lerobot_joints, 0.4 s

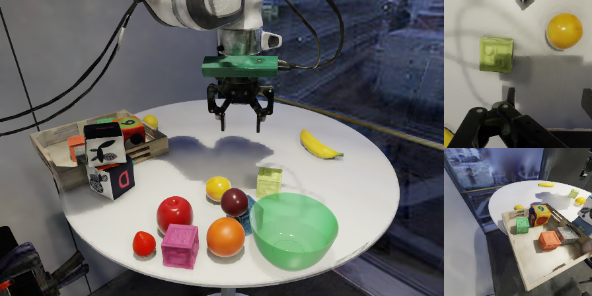R joints -2 21 -4 -104 1 126 -41, 643 -67 153, 2 -2 -100, -59 80 -3, 75. Camera 185 -490 448, 60 64 -48, 72 -69 0
{"j1.pos": -1.6, "j2.pos": 20.6, "j3.pos": -4.5, "j4.pos": -103.7, "j5.pos": 0.9, "j6.pos": 126.1, "j7.pos": -41.5, "grip.pos": 85}

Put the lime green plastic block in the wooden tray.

{"j1.pos": -7.3, "j2.pos": 32.2, "j3.pos": -5.0, "j4.pos": -93.5, "j5.pos": 4.4, "j6.pos": 125.6, "j7.pos": -45.2, "grip.pos": 84}
